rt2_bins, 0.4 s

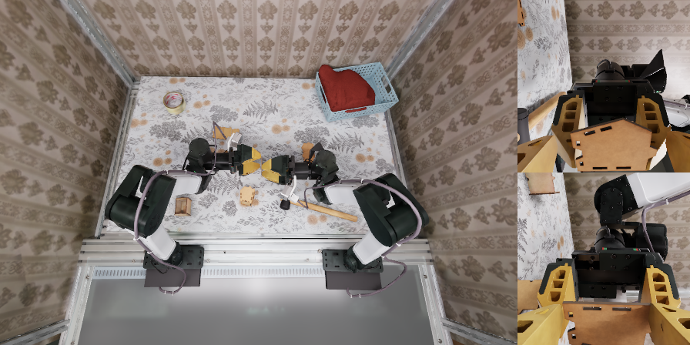R 271 -1 166, 0 100 -1, 2 1 100, 54. L 301 27 165, 4 -100 -2, 4 -2 100, 73. Camera 23 21 850, 33 0 -94, 2 -100 1

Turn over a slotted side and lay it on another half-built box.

0 128 128 128 128 128 128 137 128 124 127 128 128 128 55
